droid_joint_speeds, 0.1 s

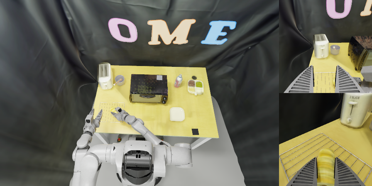R joints -65 1 -48 -92 2 -43 2, 463 259 57, 51 60 -61, 75 -66 -1, 45. L joints 136 7 -37 -159 -33 34 -7, 368 349 281, 90 -2 -44, -2 -100 0, 58. Camera -118 -12 1451, 49 2 -87, 3 -100 -1

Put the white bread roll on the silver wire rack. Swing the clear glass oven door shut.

[0.09, 0.14, -0.02, 0.52, 0.00, 0.37, -0.05, 0.68, 0.00, 0.00, 0.00, 0.00, -0.01, 0.00, 0.01, 0.50]
